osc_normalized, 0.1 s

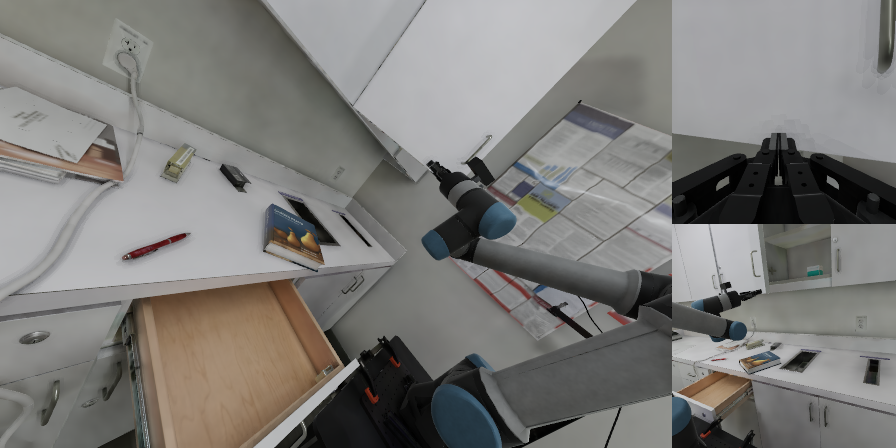R 493 -26 486, 87 -46 18, -47 -89 -1, 1. Camera 238 690 356, 46 -84 -29, -59 -54 60

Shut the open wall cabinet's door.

[0.040, -0.056, 0.001, 0.002, 0.002, 0.009, 0.99]
